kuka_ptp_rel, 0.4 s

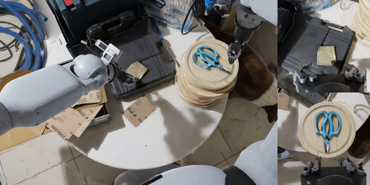R joints -86 -78 3 104 104 -29 -52, 328 -443 285, -15 -8 -98, 49 -87 0, 43. L joints 131 75 -81 -95 -111 27 -4, 493 -116 155, 21 -45 -87, -91 -41 -1, 90. Camera 129 13 1021, 29 -15 -94, -44 -90 0

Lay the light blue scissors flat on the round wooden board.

R: PTP_REL {A1 0.04, A2 0.07, A3 -0.12, A4 -0.13, A5 -0.06, A6 0.04, A7 -0.12}
R: GRIP(43.8)
L: GRIP(89.8)
